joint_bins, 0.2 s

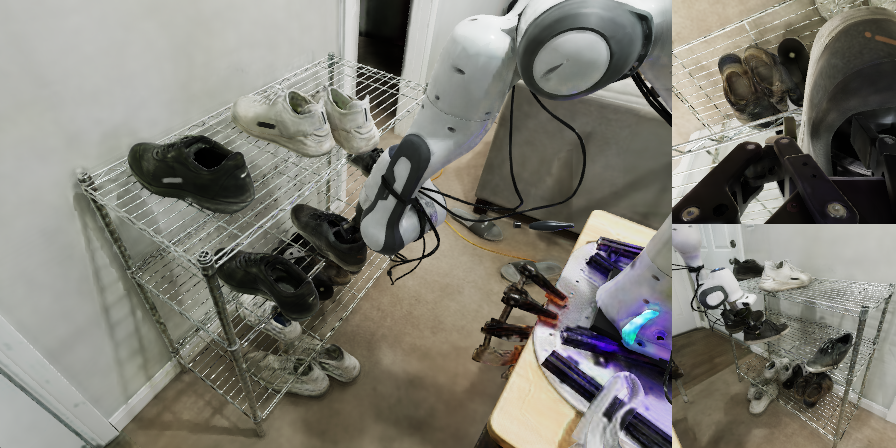R joints 24 52 -8 -121 34 193 5, 597 63 -81, 37 -12 -92, 31 95 0, 45. Camera 178 677 634, 46 -58 -68, -78 -63 1

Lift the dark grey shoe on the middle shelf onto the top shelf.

128 127 128 128 129 127 128 12
